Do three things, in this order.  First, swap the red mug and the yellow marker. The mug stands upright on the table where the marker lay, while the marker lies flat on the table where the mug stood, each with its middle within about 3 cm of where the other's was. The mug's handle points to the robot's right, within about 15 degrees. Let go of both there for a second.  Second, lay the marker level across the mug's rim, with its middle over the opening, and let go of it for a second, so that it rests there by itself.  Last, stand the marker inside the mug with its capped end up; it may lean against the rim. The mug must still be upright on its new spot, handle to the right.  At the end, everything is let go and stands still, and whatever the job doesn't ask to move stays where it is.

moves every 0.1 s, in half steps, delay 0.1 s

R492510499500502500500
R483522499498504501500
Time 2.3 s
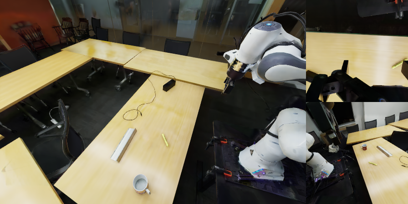C544 R601612391504597523457522413088e691547300

R463544497497510500500
R444564495497514503500
R451554494497512503500
R445562494496514501500
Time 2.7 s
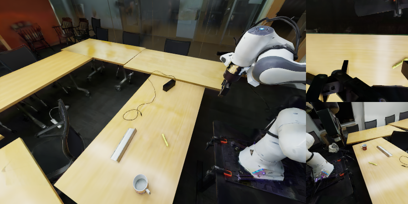C544 R597617391505598521454521414088e688545302

R442564494497514503500
R434572493495516504500
R445560494497514503500
R444562492497514503495
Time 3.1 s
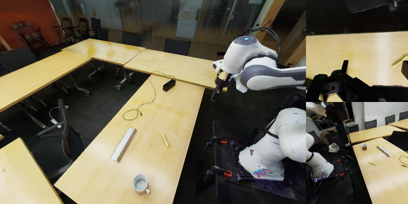C544 R590626390506598519449520416088e681540306

R440566493497516503495
R433572491495518504500
R444560492495514504500
R442564494495516504500
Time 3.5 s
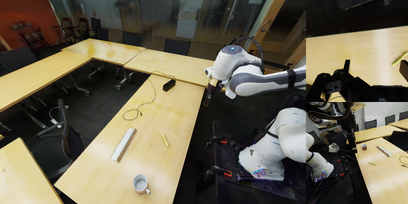C544 R583635389507598517443518420083e673536312

R438564495495516504500
R431568495495518504500
R441554498497516503500
R438558497497516503500
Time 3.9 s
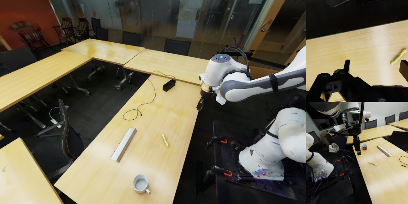C544 R576645388507599514438515423083e663534317

R433562498497516503500
R426570496495518504500
R439558496497516503500
R438562497497516503500
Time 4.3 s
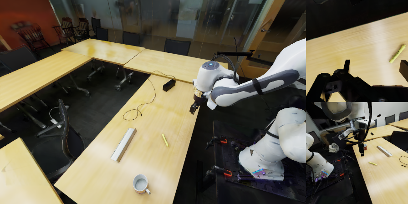C544 R568654387507599512433514427083e652532323

R435564497497516503500
R428570495495518504500
R439558496495516504500
R438562497495516504494
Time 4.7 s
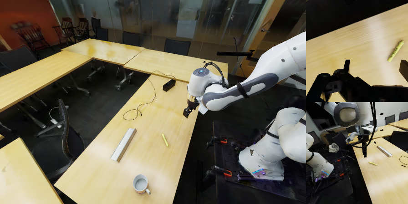C544 R561663387507599510428512432083e641533329

R435566497497518505494
R428572495497518505500
R439558496497516503500
R436562496497516503500
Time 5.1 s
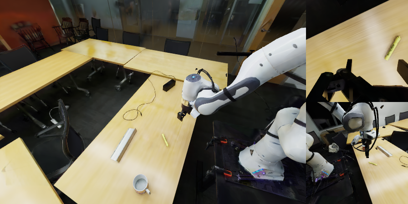C544 R553672386506600508423509437077e630536334

R435566497498516504500
R429572497497518505500
R442560496498516504500
R439564496495516504500
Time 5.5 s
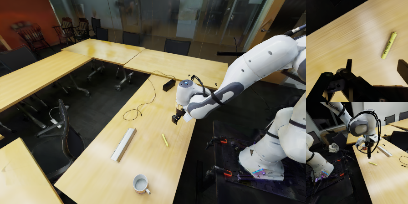C544 R545681386505600506419508442077e620540338

R438568497497518505500
R431576495497518505500
R443562498498516504500
R444568495498516504500
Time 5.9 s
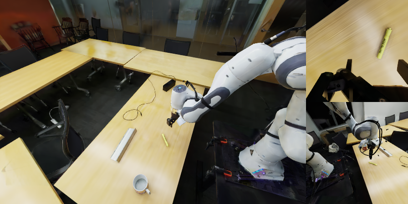C544 R538690385504600504415506448077e611545342

R442572496497518505500
R436578496497520505500
R448562497498516504500
R449564498498514504495
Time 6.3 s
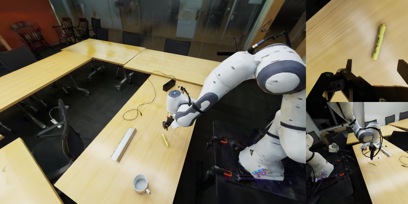C544 R531700384503600502411504454077e602552345

R453560497498514504495
R453558497498514504500
R462548498498512504500
R466542497498512504500
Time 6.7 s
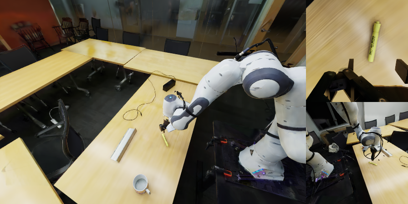C544 R526709384502600501409503458072e595559348

R469534497500510506500
R472528498500510506500
R476524497500508503500
R482518497500508503500
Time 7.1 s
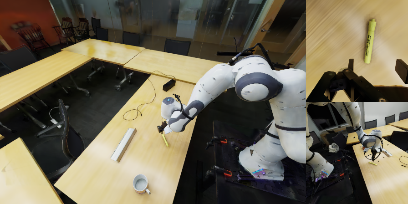C544 R523714384501600500408501462072e592563349

R482516497500508503500
R483516496500508503500
R483516496500508503500
R483514496500506503500
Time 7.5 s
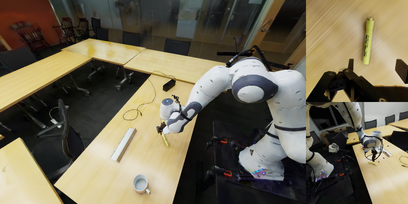C544 R522717384501600500407501463072e590566350

R485512497500506503500
R487508497
R489504496
R492502496
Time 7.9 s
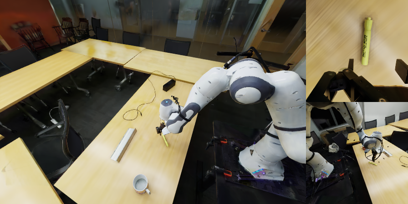C544 R521718384501600500407501464072e589567350

R493500495
R495500497
R497500497
hold
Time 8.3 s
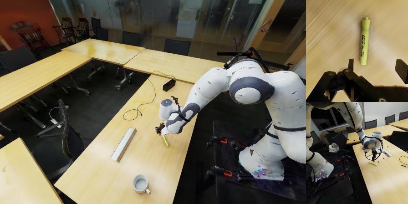C544 R520719384500600500406500466072e589567350

hold
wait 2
R506512498500500500495
R509522495500500500495
R517546489500500500487
